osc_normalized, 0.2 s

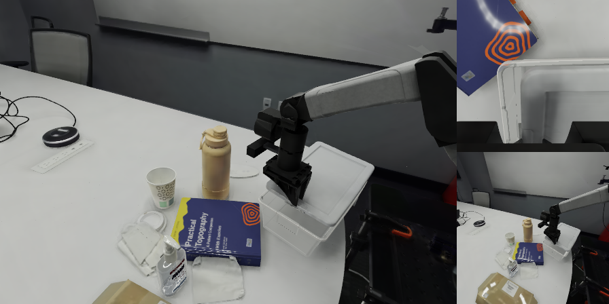R 376 -119 153, -2 1 -100, -33 -95 0, 22. Camera 374 389 619, 30 -76 -57, -92 -40 4

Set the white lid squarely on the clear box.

[-0.001, 0.012, 0.001, 0.000, 0.000, 0.000, 1.00]
